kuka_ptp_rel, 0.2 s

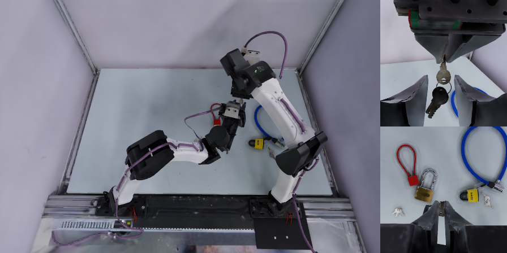R joints 33 104 119 -78 33 39, 363 -162 282, 62 -26 -74, -29 -95 9, 6. L joints -65 120 73 68 -43 4, 339 -152 252, 90 -34 27, -39 -90 17, 32. Camera -186 26 966, 51 1 -86, 1 -100 0

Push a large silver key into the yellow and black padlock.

R: GRIP(0.0)
L: PTP_REL {A1 -0.08, A2 0.01, A3 -0.17, A4 0.16, A5 -0.08, A6 0.03}
L: GRIP(31.4)
